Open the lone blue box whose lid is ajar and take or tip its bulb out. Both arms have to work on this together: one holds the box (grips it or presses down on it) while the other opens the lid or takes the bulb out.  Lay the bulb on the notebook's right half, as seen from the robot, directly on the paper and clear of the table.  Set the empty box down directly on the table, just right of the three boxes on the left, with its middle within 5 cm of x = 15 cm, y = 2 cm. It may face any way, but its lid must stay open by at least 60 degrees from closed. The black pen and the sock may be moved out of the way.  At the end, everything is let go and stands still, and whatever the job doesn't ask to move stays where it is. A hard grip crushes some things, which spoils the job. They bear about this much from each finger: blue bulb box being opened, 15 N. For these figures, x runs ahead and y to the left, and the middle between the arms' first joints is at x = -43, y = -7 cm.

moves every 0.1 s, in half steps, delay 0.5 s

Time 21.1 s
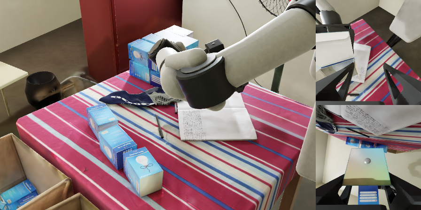C534 R543652498419537454555521419066e625564525 L541640475571569513521496402075e521578382

L473482510513482502500e509480483
L480484508510486502500
L486488505507492502500
L486492503504492501500
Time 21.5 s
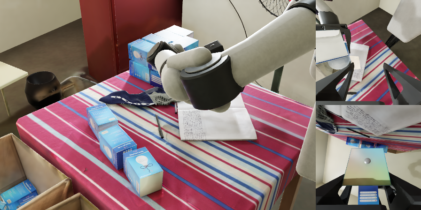C534 R543652499419537455555521419066e625564525 L538638470571568517525499403075e522575378

L487492504506492500500
L489492503506490500500
L490492504506492500500
L489492503503492500500
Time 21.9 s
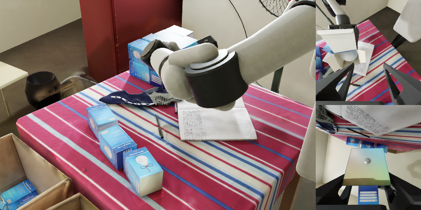C534 R543652499419537455555521419066e625564525 L534635472568568527532506405075e523572375

L490492504504494499500
L490492504506492500500
L493492504504494501500
L496494501
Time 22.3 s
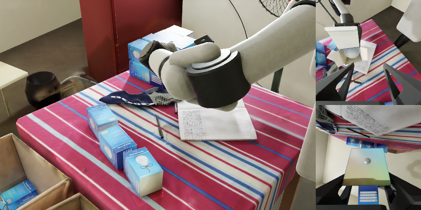C534 R543652499419537455555521419066e625564525 L532634472566568532536509407075e524572374

L501496501
hold
hold
hold
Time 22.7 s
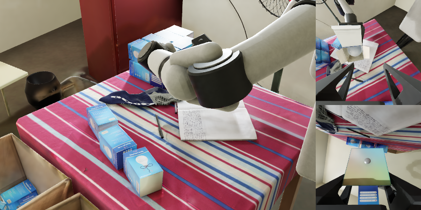C534 R543652499419537455555521419066e625564525 L529633473564568537540512409075e524571373

hold
R510504510500504494500 L490500479
R518506519500510486500 L481500454
R528508523500514480500 L473504435
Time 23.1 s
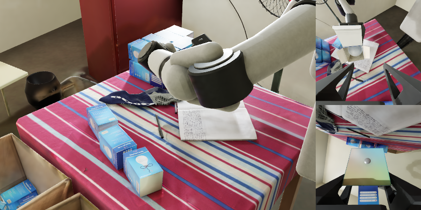C534 R543652499419537455555521419066e625564525 L530633473564568537540512409075e525571372

R531506517499512479500 L473506426
R531506520497512480500 L474508425
R520500512499508487500 L482508450
R521504510497508486500 L481508452
R524506510496510482500e533490496 L478506440
